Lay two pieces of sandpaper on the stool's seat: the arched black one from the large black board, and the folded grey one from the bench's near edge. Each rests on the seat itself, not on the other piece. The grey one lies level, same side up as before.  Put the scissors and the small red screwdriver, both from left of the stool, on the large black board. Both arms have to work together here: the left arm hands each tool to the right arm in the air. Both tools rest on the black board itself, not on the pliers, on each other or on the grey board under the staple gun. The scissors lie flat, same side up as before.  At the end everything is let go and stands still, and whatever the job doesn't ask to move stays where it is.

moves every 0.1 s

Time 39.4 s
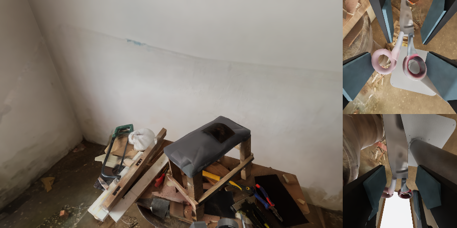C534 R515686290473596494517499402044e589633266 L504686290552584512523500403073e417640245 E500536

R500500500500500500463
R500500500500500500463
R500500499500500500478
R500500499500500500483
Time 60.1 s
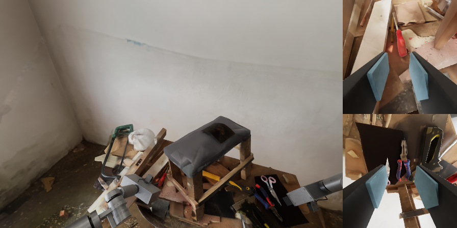C534 R621665338484596524405492469041e652609262 L479685367538571560585499448029e412632274 E500536

L504503504e501497506
L505503503501499500500
L504502503
L503502502500499500500
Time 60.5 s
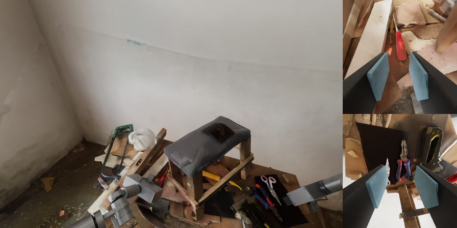C534 R621665338484596524405492469041e652609262 L481687369537570561586500449029e414631276 E500536

L503502502e499497506
L503502502500498500500e498496507
L502501503
L502501502
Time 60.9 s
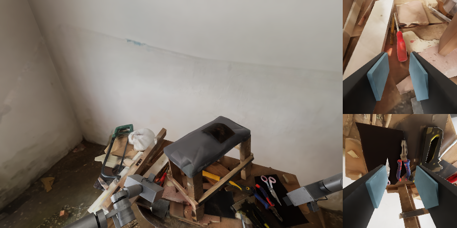C534 R621665338484596524405492469041e652609262 L481688370535570562587499451029e414630278 E500536

L502501502
L502501502501499499500
L502501502
L502502501
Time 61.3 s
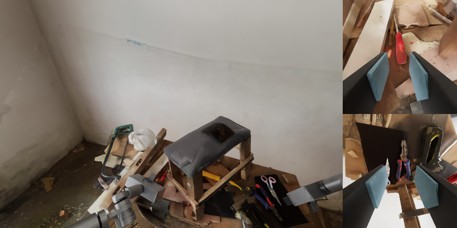C534 R621665338484596524405492469041e652609262 L483688371535569563587500452029e415630278 E500536

L502501501500499500500e499497506
L502502501e499497506
L502501502
L501501502500499500500
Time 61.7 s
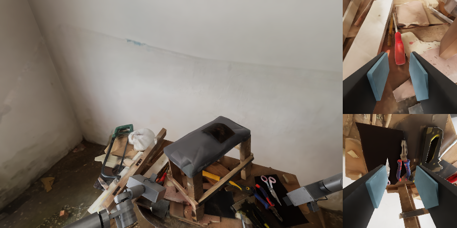C534 R621665338484596524405492469041e652609262 L483689371534569563588499453029e415629279 E500536

L502501502
L503501501
L501501501
hold
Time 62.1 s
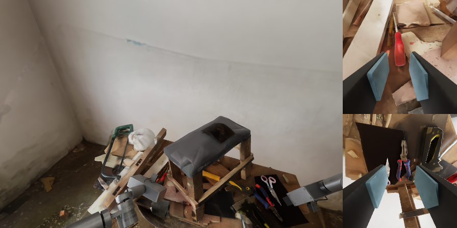C534 R621665338484596524405492469041e652609262 L484689372534569563588499453029e417629279 E500536

hold
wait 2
L501500501
L501501502
L501501502
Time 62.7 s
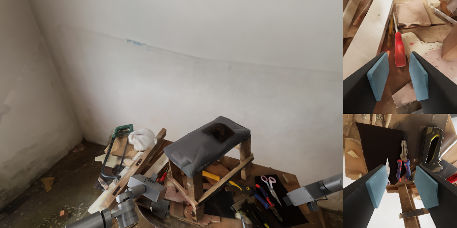C534 R621665338484596524405492469041e652609262 L484690372534569563588499453029e417629280 E500536

L501502502
L501502502
L501502502
L501502502
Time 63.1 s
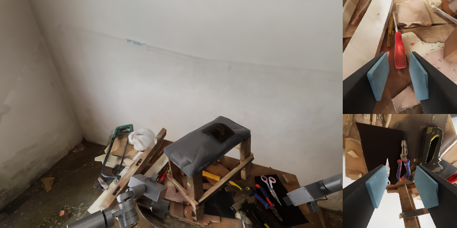C534 R621665338484596524405492469041e652609262 L484691373534569563588499453029e418628280 E500536

L501501502
L501501502e498497506
L501502501e498497506
L501502502
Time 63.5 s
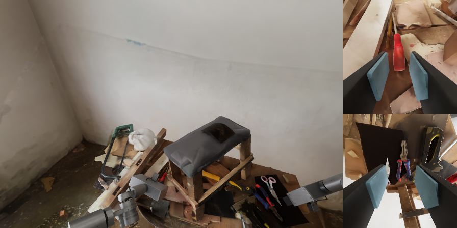C534 R621665338484596524405492469041e652609262 L485691374534569563588499453029e418627282 E500536

L501502502
L501501502
L501501502
L501502502
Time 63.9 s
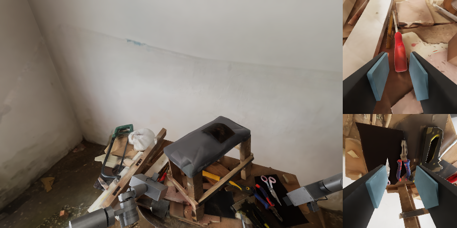C534 R621665338484596524405492469041e652609262 L485692374534569563588499453029e419626283 E500536

L501501501
L501501501
L501502502
L501502502
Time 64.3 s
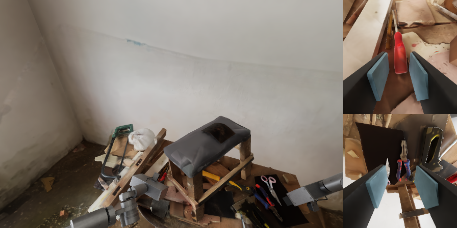C534 R621665338484596524405492469041e652609262 L486693375534569563588500453029e420626283 E500536

L501502502
L501502502
L501502502
L501501502
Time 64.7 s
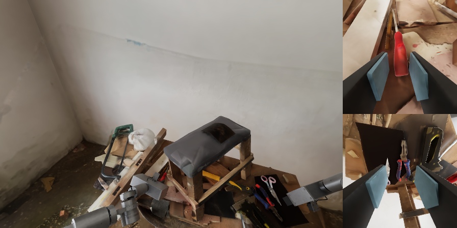C534 R621665338484596524405492469041e652609262 L486693376534569563588500453029e421625284 E500536

Le498497505
L500501501e496497505
L500501501
L498501502
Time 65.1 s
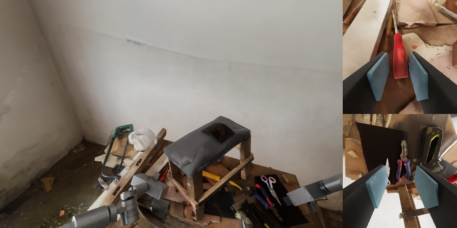C534 R621665338484596524405492469041e652609262 L486693376534569564588499453029e420624285 E500536

L498501502
L498501501
L498501501
L498501501
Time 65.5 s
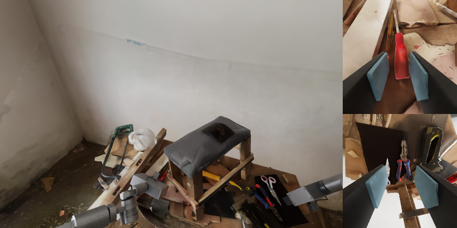C534 R621665338484596524405492469041e652609262 L486694377534569564588499453029e420624286 E500536

L499502501
L499502501
L498502501
L499502501
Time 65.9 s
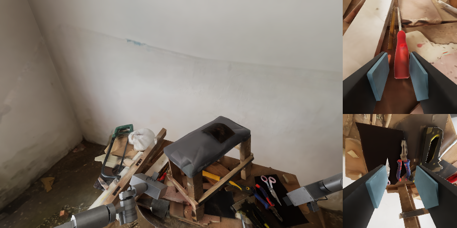C534 R621665338484596524405492469041e652609262 L484695377534569563588499453029e420624286 E500536

L500502500
L500502499
L500503500
L500503500
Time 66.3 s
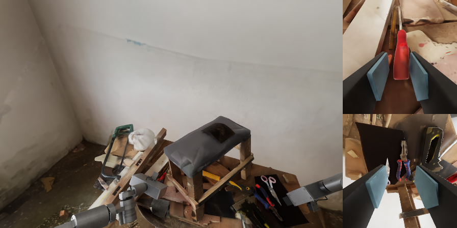C534 R621665338484596524405492469041e652609262 L484695378534569564588499453029e420624286 E500536

hold
hold
hold
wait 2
L500500500500500500477
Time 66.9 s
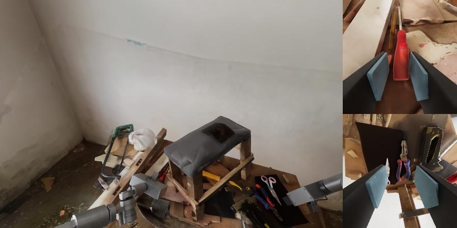C534 R621665338484596524405492469041e652609262 L485695378534569564588499453025e421623286 E500536

L500500500500500500477
L500500500500500500487
L500500500500500500487
L499500500500500500487
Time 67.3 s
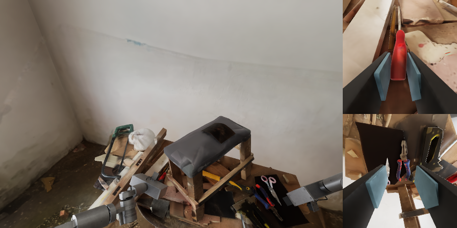C534 R621665338484596524405492469041e652609262 L485695378535569564588499453021e419624286 E500536

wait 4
L496492492
L490484483
L484478474
L481471468
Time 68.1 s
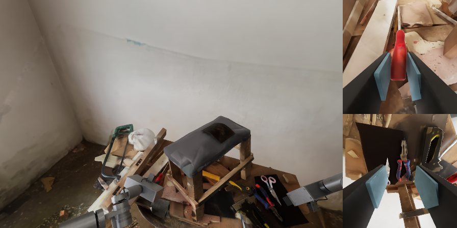C534 R621665338484596524405492469041e652609262 L480687370534569564589499454021e408629281 E500536

L475471471500507500490e457512480
L469473478499513501490e451502489
L467474481499515501490
L467472484500516500490
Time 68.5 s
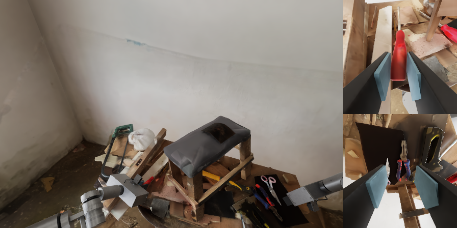C534 R621665338484596524405492469041e652609262 L467675359546570555578498437021e387628278 E500536

L463475487500516502490
L465473486500517502490e449474505
L463474486500517502490e454473500
L465473487500516501490
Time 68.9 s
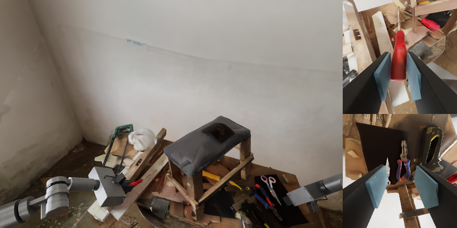C534 R621665338484596524405492469041e652609262 L454664351558571540558499419021e364616281 E500536

L466474486500516501490
L464473489501516501490
L472479489499513501490e476473498
L477482493500509501490e486487494
